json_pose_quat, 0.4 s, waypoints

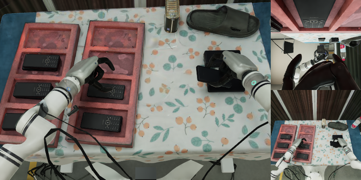R 431 -205 97, -1 84 -54, 100 1 0, 54, tips -36 88 123, -51 132 138, -41 82 79, -53 83 61, -69 81 50. L 412 116 108, -4 -91 -42, 100 -5 1, 67, tips 36 84 124, 57 138 138, 53 77 89, 60 78 64, 75 77 52. Camera 1 -3 890, 43 5 -90, 2 -100 -4
{"right": {"position": [0.431, -0.205, 0.097], "rotation": [0.340, -0.618, -0.624, -0.337], "gripper": 0.054, "thumb": [-0.036, 0.088, 0.123], "index": [-0.051, 0.132, 0.138], "middle": [-0.041, 0.082, 0.079], "ring": [-0.053, 0.083, 0.061], "little": [-0.069, 0.081, 0.050]}, "left": {"position": [0.412, 0.116, 0.108], "rotation": [0.376, 0.613, 0.576, -0.388], "gripper": 0.067, "thumb": [0.036, 0.084, 0.124], "index": [0.057, 0.138, 0.138], "middle": [0.053, 0.077, 0.089], "ring": [0.060, 0.078, 0.064], "little": [0.075, 0.077, 0.052]}}

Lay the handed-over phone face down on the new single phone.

{"right": {"position": [0.439, -0.255, 0.039], "rotation": [0.198, -0.675, -0.682, -0.200], "gripper": 0.038}, "left": {"position": [0.411, 0.150, 0.060], "rotation": [0.219, 0.697, 0.642, -0.234], "gripper": 0.075}}
